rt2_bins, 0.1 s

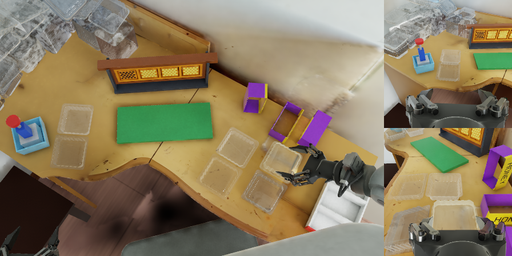R 341 -329 67, 53 52 -67, 70 -72 0, 85. L 291 332 220, 78 -22 -58, -25 -97 2, 89. Camera 115 8 1083, 36 -9 -93, -25 -97 0

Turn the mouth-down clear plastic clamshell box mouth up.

0 130 126 139 126 125 128 20 128 128 128 128 128 128 0
